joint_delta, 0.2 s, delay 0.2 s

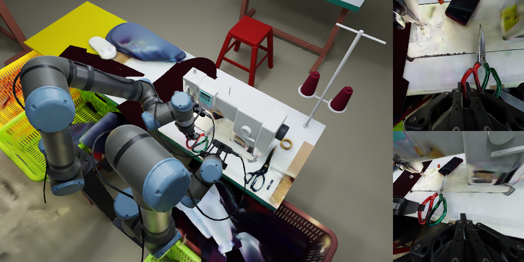R joints -98 -98 -153 11 110 -8, 393 -300 53, 55 27 -79, 16 -96 -22, 1. L joints -119 -105 -117 -42 93 -25, 408 -150 54, 13 -1 -99, -6 -100 0, 15. Camera -122 -581 1189, 43 32 -85, 59 -80 0

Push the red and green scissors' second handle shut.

R281532604273598284499 L418440580489506107485
